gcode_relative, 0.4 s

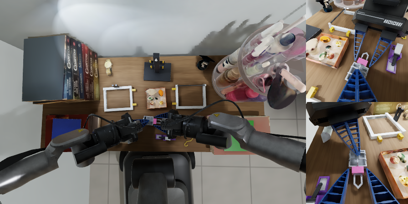R 278 -23 16, 10 81 -58, 99 -12 0, 36. L 282 26 34, 26 -78 -57, -95 -32 0, 0. Camera 319 -39 700, 7 4 -100, -5 -100 -5

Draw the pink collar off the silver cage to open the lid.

T1 G91 G1 X-0.2 Y-0.1 Z-0.5 A0.0 B0.0 C0.0 S0.0
T2 G91 G1 X0.0 Y0.3 Z-1.8 A0.0 B0.0 C0.1 S0.0
